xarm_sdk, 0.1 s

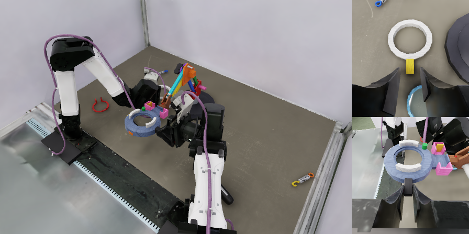R 117 -77 209, -6 98 -19, 99 3 -14, 16. L 359 175 33, 86 28 -43, 30 -95 -1, 39. Camera -230 -399 776, 54 42 -73, 60 -80 -1
right.set_servo_cartesian([117.2, -77.4, 209.3, -142.8, -76.3, 55.4])
right.set_gripper_position(158)
left.set_servo_cartesian([358.7, 174.9, 33.1, -179.0, -64.7, 16.8])
left.set_gripper_position(377)

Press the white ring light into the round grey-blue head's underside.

right.set_servo_cartesian([117.0, -77.4, 209.2, -142.8, -76.3, 55.5])
right.set_gripper_position(0)
left.set_servo_cartesian([364.1, 178.0, 21.4, -180.2, -64.6, 18.0])
left.set_gripper_position(379)
